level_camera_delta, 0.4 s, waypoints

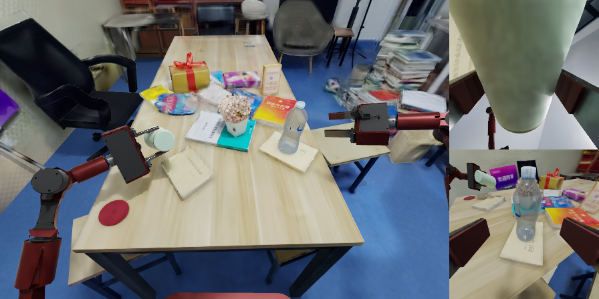R 340 432 550, -84 36 41, 44 0 90, 91. L -217 464 517, 81 1 59, -28 -88 39, 72. Base. Head 0 45. Camera 614, -1 70 71, 100 1 0

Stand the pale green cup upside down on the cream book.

R500500500501500501501 L534495491439502455459 B500500500 E500500
